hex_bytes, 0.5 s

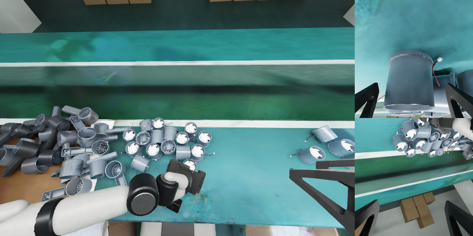R 205 231 33, -43 76 49, -90 -37 -22, 78. L 22 536 89, 20 86 46, -92 0 40, 78. Camera 581, -3 87 50, 100 3 0

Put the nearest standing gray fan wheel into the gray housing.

7F57D99BD42C94D84D2377C78027877ED8058048E4
